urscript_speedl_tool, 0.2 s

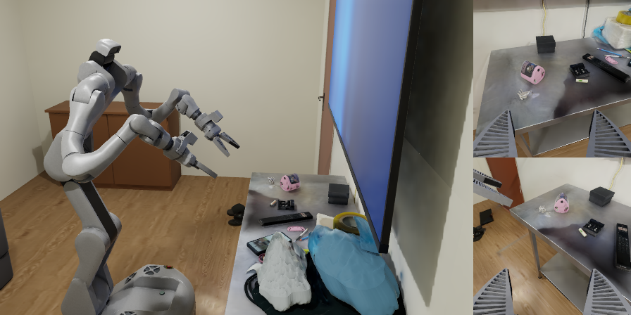R -133 690 1713, 58 67 46, 62 0 -79, 119. L -19 690 1992, 71 64 -29, -37 0 -93, 119. Base. Camera 887, 0 34 94, 100 0 0

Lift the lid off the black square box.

speedl(in_tool([0.000, 0.000, 0.000, 0.00, 0.00, 0.00]), a=5) # right
rq_move(2) # right
speedl(in_tool([0.000, 0.000, 0.000, 0.00, 0.00, 0.00]), a=5) # left
rq_move(3) # left
set_base([0.051, 0.008, 0.00])
